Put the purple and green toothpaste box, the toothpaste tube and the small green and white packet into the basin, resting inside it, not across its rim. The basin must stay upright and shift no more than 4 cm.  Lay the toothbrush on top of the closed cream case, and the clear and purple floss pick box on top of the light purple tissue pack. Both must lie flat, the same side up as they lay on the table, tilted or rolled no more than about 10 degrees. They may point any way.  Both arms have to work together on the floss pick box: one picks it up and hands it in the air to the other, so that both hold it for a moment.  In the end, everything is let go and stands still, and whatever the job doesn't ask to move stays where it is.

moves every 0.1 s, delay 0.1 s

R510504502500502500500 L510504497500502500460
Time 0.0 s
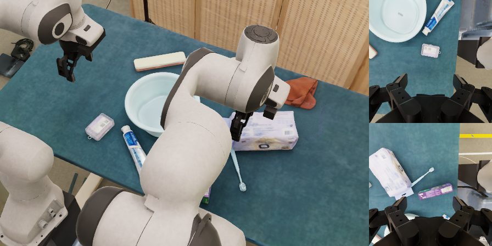C556 R540738410500600499455499411085e490653304 L425740461497600501456499410084e376653355

R521507504500504500500 L520508494500504500460
R544516508500507500500 L542516488500509500460
R564524512499511500500 L561525482500513499467
R580531515498513500500 L576532477499516499476
R588535518497513501500 L581537475498516499485
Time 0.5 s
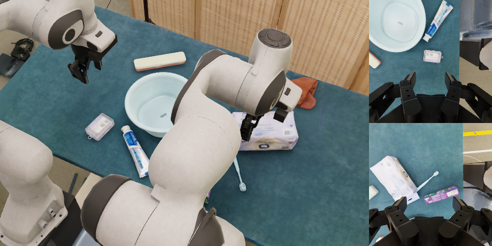C556 R556742412500600503444503417085e495650313 L442745456497600503443501418043e378651360

R591537520496513501500 L582539474498516499494
R592538521496513501500 L582539476498516499500
R592538522496512500500 L583537477497516499500
R593538522497512500500 L585535478497516499500
R593538522497512500500 L587535478497516500500
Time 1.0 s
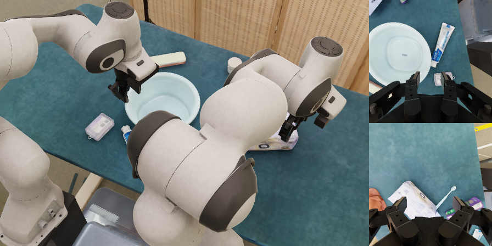C556 R584752417501600502431502427085e508646333 L468756448498600504427501432040e387647373

R592538522497513501500 L588536478497516500500
R585536522498512502500 L588537479497516500500
R579534523499511502500 L588538480497517500500
R564528520499508501500 L587539482498517501500
R551523517499506501500 L587539482498517501500
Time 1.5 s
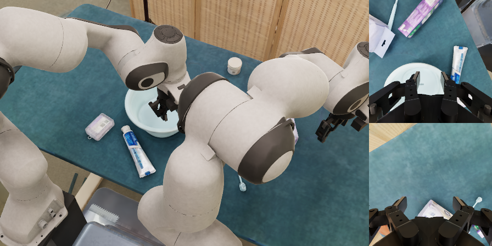C556 R614763423501600500420501440085e525650354 L501768437500600502412501452040e407648392

R532516513500503501500 L587541482498516501500
R518510510 L588543482498516500500
R509506506 L587548482499516500500
R505504504 L585552482499516500500
R503504503 L576555485499513500500
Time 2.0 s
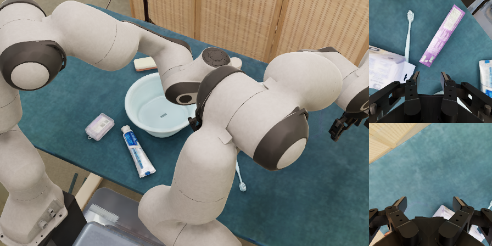C556 R620765425501600500419501442085e531654360 L526779430500600501404501471040e426656406

R503504502 L567557488499511500500
R502504500 L548552495499507501500
R501503500 L533546501500504501500
L520531504
L512517506
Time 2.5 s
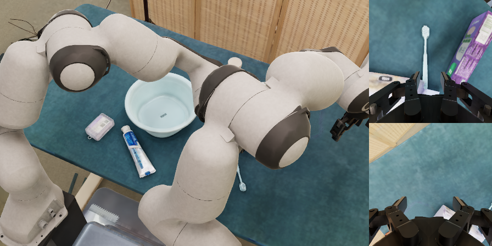C556 R621767425500600500419500442085e532655361 L542796425499600498402499481040e442669414

R498499500 L508507505
R498498500 L506502505
L504502504
L502503503
L501504502
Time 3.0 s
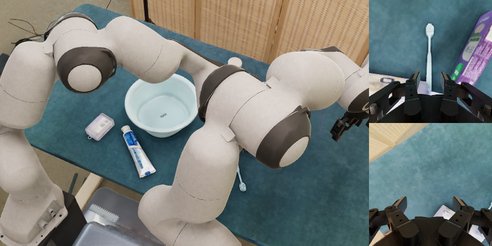C556 R621767426500600500419500442085e533655361 L544797426500600499402500481040e444672415

L501504501
L501503500
L501502500
hold
hold
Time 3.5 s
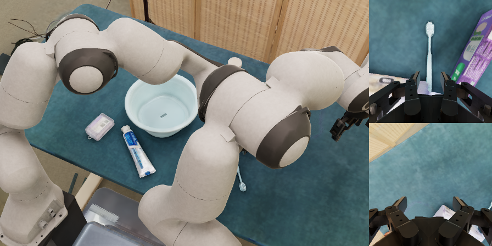C556 R621767426500600500419500441085e532655361 L544798426500600500402500481040e445672415

hold
hold
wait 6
L501510499
L502520499
L502529499
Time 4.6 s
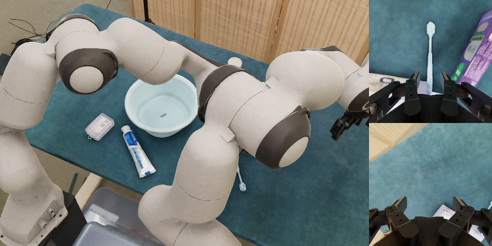C556 R621766426500600500419500441085e532655361 L544799426500600500402500481040e446673416

L501535499
L502532499
L503527500
L504518501
L504512501
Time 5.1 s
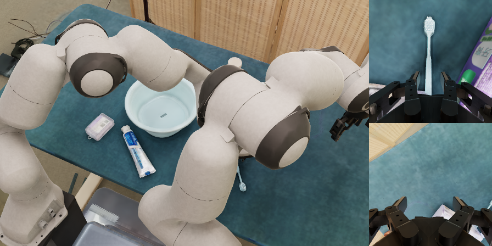C556 R620766425500600500419500441085e532655361 L544811426500600499402499481040e449678417

L504507501
L503503501
L503501501
L502500501
L502501501
L501501501
L501501501501500500460
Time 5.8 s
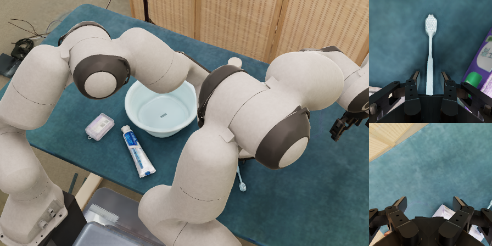C556 R620766425500600500419500441085e532655361 L544812426500600500402500481038e450679417

L501500501500500500460
L501500500500500500463
L500501500500500500472
L497498490500500500481
L494496480500500500489
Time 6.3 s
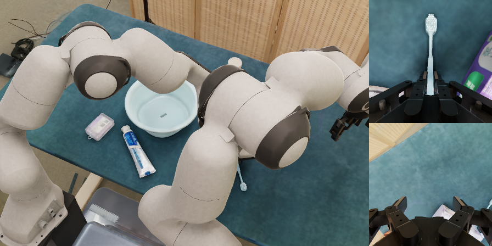C556 R620766425500600500419500441085e532655361 L545811426500600500402500481010e450679416

L491488468500500500490
L487479458500501500490
L485465461
L484451469
L483448481
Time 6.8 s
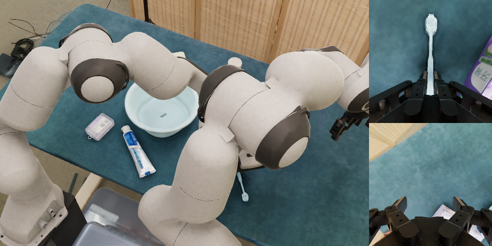C556 R620766426500600500419500442085e532655361 L546807414501600500402501482010e450676413

L481450490
L479465494499498503490
L479478495498498503490
L480488495498499503490
L481494495497499503490
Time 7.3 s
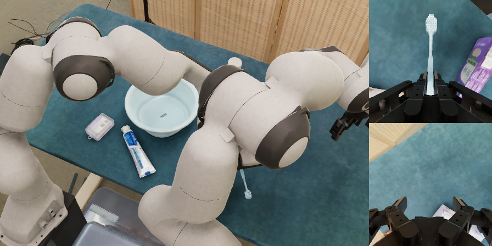C556 R620766426500600500419500442085e532655361 L546796413503600502402503482010e445670409

L483494495497499503490
L484493495497499503490
L487492497
L490492498
L495494499
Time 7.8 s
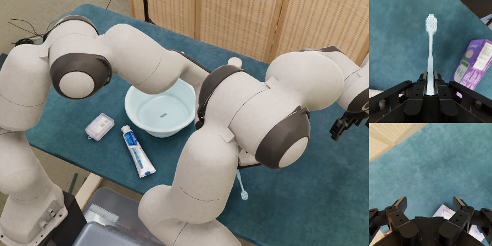C556 R620766426500600500419500442085e532655361 L542795411500600500402500480010e443668409

L498497500
hold
L501503500
L502503500
L502503500
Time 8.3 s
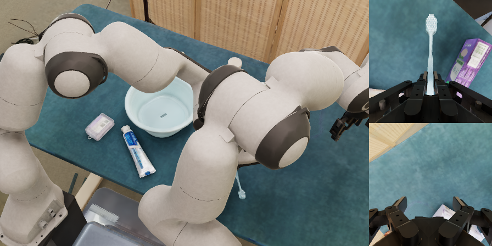C556 R620766425500600500419500442085e532655361 L541794411500600500402500481010e441666409

L503502500
L503502500
L503502500
L503502500
L503502500
L502491503
L500479505500498499490
L490464524500491499490
L479452542501485500490
L465452562501478500490
L454459574502473501490
L446472579502470501490
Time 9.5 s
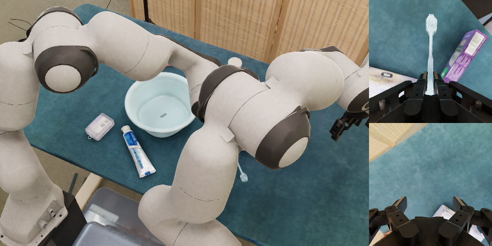C556 R620766425500600500419500442085e532655361 L535781430501600499408500461010e434662410

L443483579502468501490
L444491576502468501490
L446494574501467501490
L449495573501467501490
L451495573501467500490
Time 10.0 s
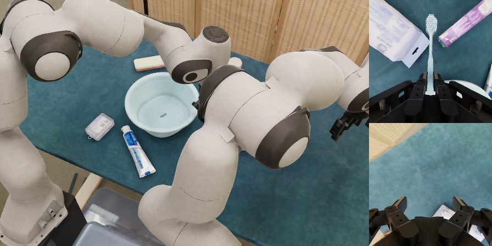C556 R620766425500600500419500442085e532655361 L518779458500600499427499432010e426658414

L452495574502467500490
L453495574502467500490
L456494575502467500490
L459494577501466500490
L462496578501466500490
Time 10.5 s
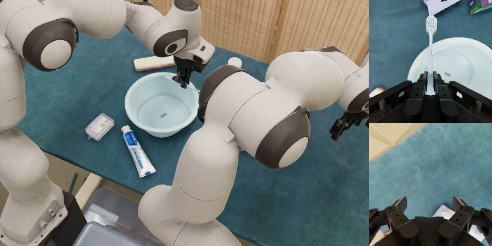C556 R620766425500600500419500442085e532655361 L499779487500600500459500409010e421658420

L463500580500467500490
L464507580500467500490
L464513581499467501490
L466525579499468501490
L468535578499469501490
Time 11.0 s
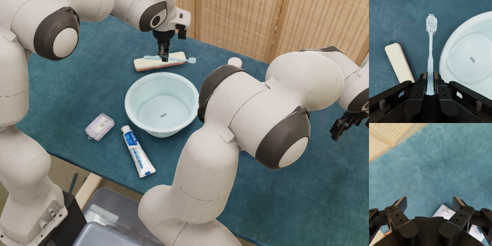C556 R620766425500600500419500442085e532655361 L480781519501600501502500400010e420665431

L477547564499475501490
L485555551500480501490
L496553533500487501490
L504547522501491500490
L508535515502494500490
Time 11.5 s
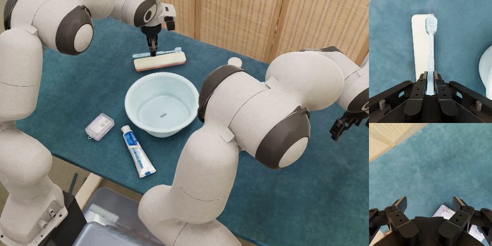C556 R620766425500600500419500442085e532655361 L472798532499600498520498402010e423675442

L508525512503496500490
L507516511503497500490
L507510510503497499490
L506506509503497499490
L506503509503497499490
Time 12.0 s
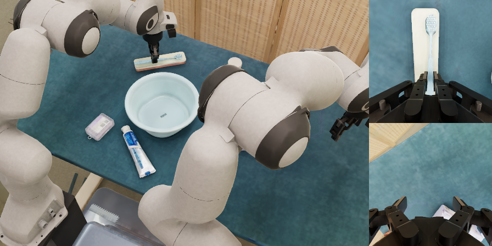C556 R620766425500600500419500442085e532655361 L473805533499600497521498402010e425681445

L505501508503498500490
L505500508503498500490
L505501508503498500490
L504501507503498500490
L504501506502498500490
L502501504
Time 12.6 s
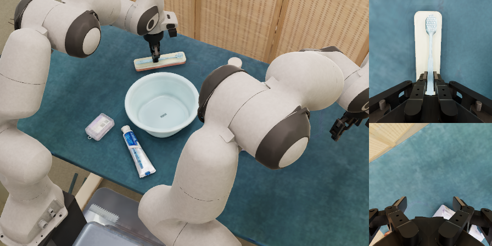C556 R620766425500600500419500442085e532655361 L474805534500600499523499403010e425681446

L501501503
L499500502
L498500501
hold
hold
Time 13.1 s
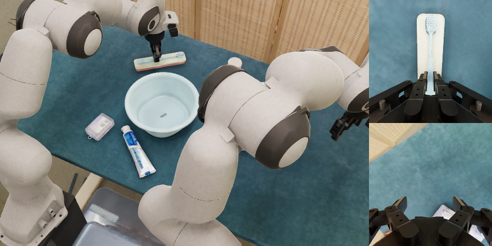C556 R620766425500600500419500442085e532655361 L474806535500600500523500403010e426682446

hold
hold
hold
R494505510500502500491 L500499499500500500521
R488509520500504500491 L500499499500500500521
R474517540500507500494 L500499499500500500521
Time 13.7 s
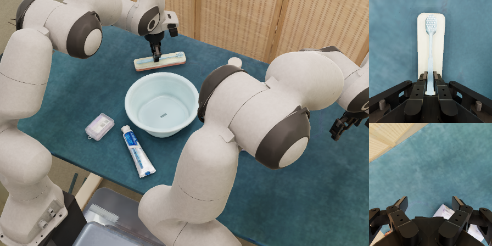C556 R619767428500600500417500444076e532655363 L474806535500600500523500403023e426682446

R463524557500510500500 L499500500500500500513
R454529570499512500500 L499489499500501500505
R451532577499513500500 L498479498
R453532579499514500500 L484464485500509500500
R457532579500514500500 L469452470500517501500
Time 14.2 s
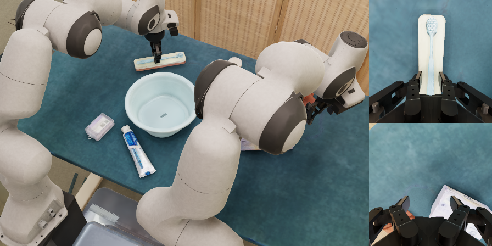C556 R602777450500600500411500455076e531659371 L475803536500600501522501403032e424679444

R459531578500515500500 L451448452499525501500
R460531579500515500500 L438448438498530501500
R460531581500515500500 L430453428498533501540
R459532583500515500500 L428458423499535500540
R461530579500514500500 L429462421500536499540
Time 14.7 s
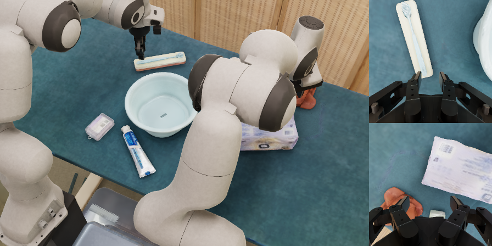C556 R583789479501600499404501473076e529670388 L455786520499600500485500401048e412662429

R462529575500513501500 L431464420500536499540
R471522560500511501500 L431465421500537499533
R479516547500509502500 L433466422501537499525
R490508530499506502500 L433466423501537499516
R496502518499503502500 L434467423502536499507
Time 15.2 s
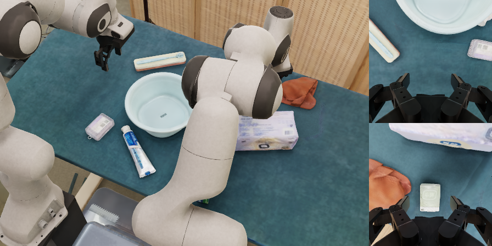C556 R573798497501600500401501484076e527680398 L432775498499600499445499417085e398649406

R499498510 L438469428501533499500
R499496506 L442471432501531499500
R498496505 L453476443500525500500
R498496504 L463481453500520500500
R499497503 L476488466500514501500
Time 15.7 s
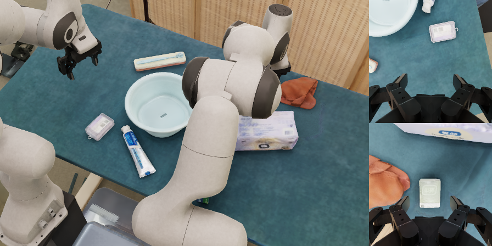C556 R572797498500600500401500486076e527683400 L417767483501600500423501436085e389645386

R499499503 L485493476500509501500
L491497483499506501500
L492499486499504501500
L493500488499503501500
L493499489499503501500
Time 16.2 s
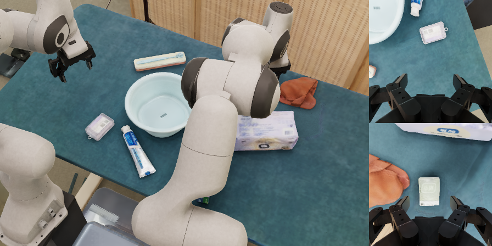C556 R572797499500600499401500486076e527684401 L415766479501600501420502441085e386646378

R501499498 L493499490
R501499499 L495498493
R501499499 L497498496
L499499499
hold
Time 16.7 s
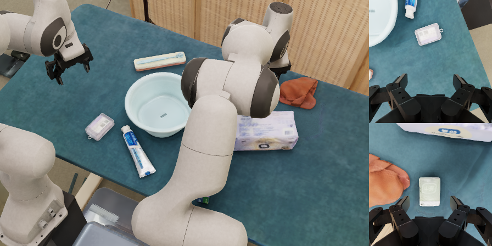C556 R572797499500600499401500485076e527684401 L413766476501600501418501442085e386646375

hold
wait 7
R500510501
R500521502
R500531502 L501500502
R501540503 L501499502
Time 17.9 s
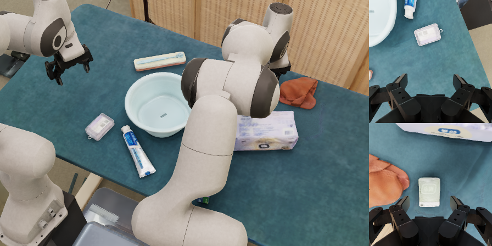C556 R572801498500600498401499486076e527686402 L413766476500600500418500442085e386646375

R501538505 L501498502
R501534506 L501498502
R502525507 L501499502
R502518508
R502511508
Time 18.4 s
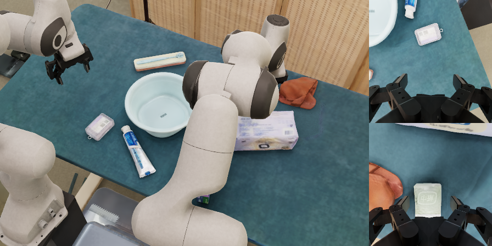C556 R572810497500600498401499486076e528690404 L413766476500600501418501442085e386646375

R502507508
R502505508
R502505508
R502506507
R502506506
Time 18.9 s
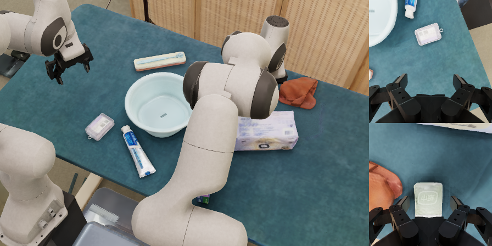C556 R572810499500600499401500485076e528691404 L413766477500600501418501442085e386646375

R501505504501500500460
R501502502501500500460
R500500501500500500460
R500498500500500500460
R499490500500500500460
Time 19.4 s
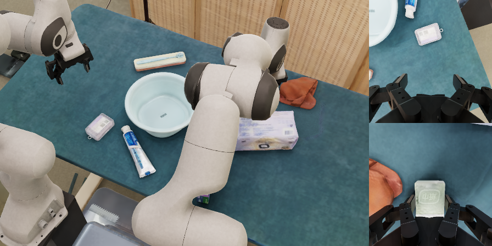C556 R573812500500600500401500485049e528692405 L413766477500600501418500442085e386646375

R499482499500500500460
R499468498499500500460
R498455496499500500460
R497453493
R497456491
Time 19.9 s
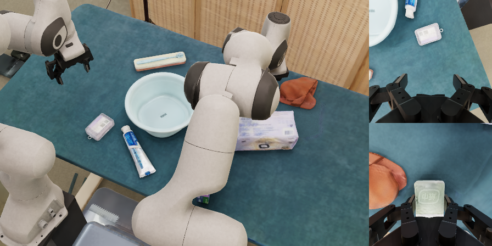C556 R573803503500600502401500485049e528690403 L413766477500600501418500442085e386646375

R497470488
R497483487497500500490
R498492486496500500490
R498496485496501500490
R498496486496501500490
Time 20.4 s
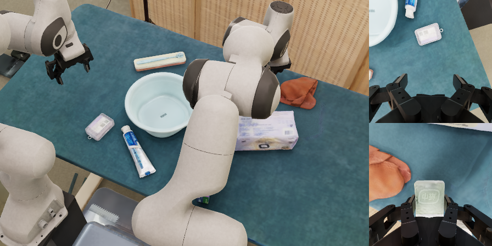C556 R573798503499600502401500485049e528686402 L413766477500600501418500442085e386646375

R499496486497500499490
R499496488
R499495490
R498495493
R498496496
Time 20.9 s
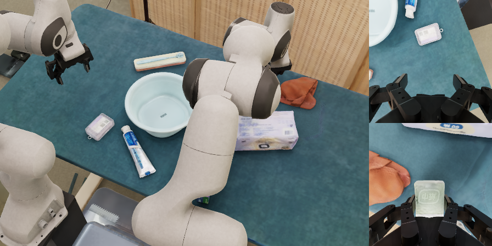C556 R573797500499600500401499485049e527685401 L413766477500600501418500442085e386646375

R498498498
hold
R500502501
R501502502
R502502502
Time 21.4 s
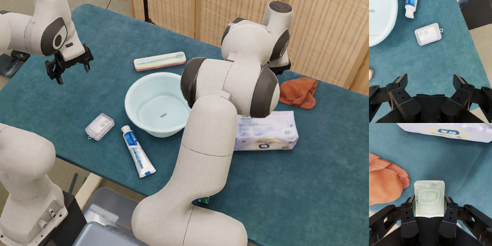C556 R572796499500600499401500485049e526683400 L413766477500600501418501442085e386646375

R502502503
R502502503
R501502503
R501502503
R501502503
R500491503
R499479502
R484460497500498500490
R469443491500496501490
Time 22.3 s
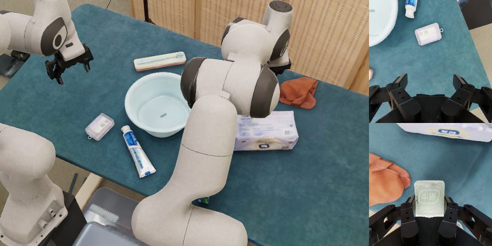C556 R572794500501600500401501485049e525681399 L413766477500600501418501442085e386646375

R447441480499493501490
R429446469499491501490
R417461460499489501490
R411474454498488501490
R410485452499487501490
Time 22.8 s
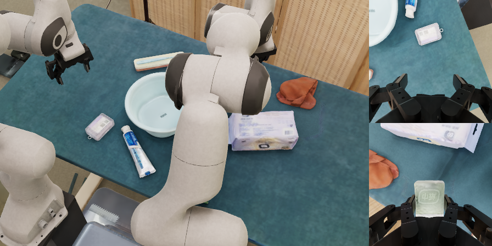C556 R546776494501600499404501473049e516667389 L413766477500600501418501442085e386646375

R412492453500487501490
R414496454501487501490
R416497455501487501490
R418501456501488500490
R419504457501488500490
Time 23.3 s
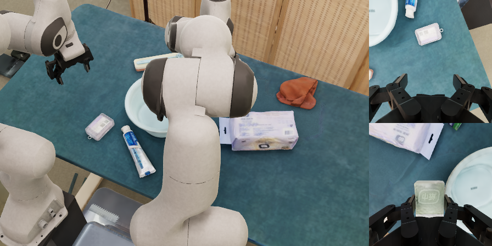C556 R514776481500600498410499457049e507658378 L413766477500600501418501442085e386646375

R421514459501488500490
R424523461501488500490
R434539466502490500490
R443552470502491500490
R461559478501493500490
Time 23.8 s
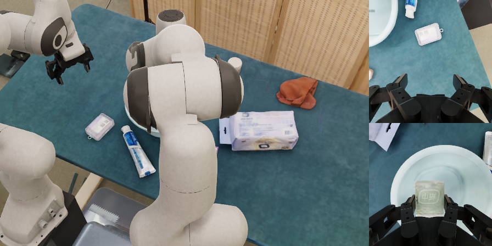C556 R488785470500600499416500446049e501656375 L413766477500600501418501442085e386646375

R475562486500495500490
R488555495
R495547500
R498535503
R499526504
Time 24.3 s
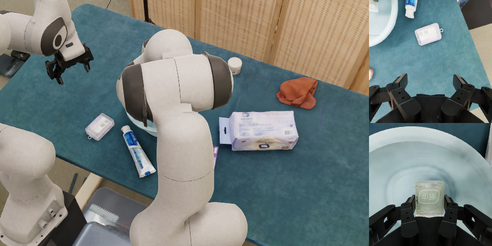C556 R482805465501600498418500442049e498661383 L413766477500600501418501442085e386646375

R499518506
R500513507
R500509507
R500506507
R500504507
